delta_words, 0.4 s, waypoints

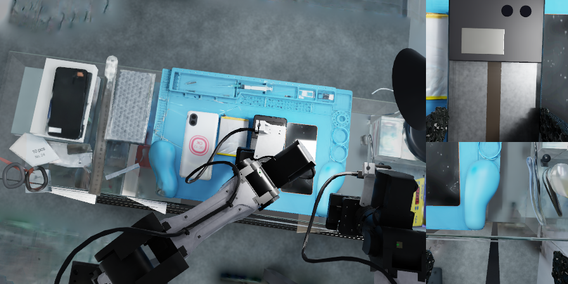R 280 986 53, 4 96 29, 99 -1 -12, 94. L 112 1082 161, 12 91 39, 99 -7 -15, 74. Camera 1142, 0 98 18, 100 0 0

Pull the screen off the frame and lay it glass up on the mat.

R open 1 L left 8 down 12 away 4 tipaway 1 ccw 2 tipleft 5 close 11
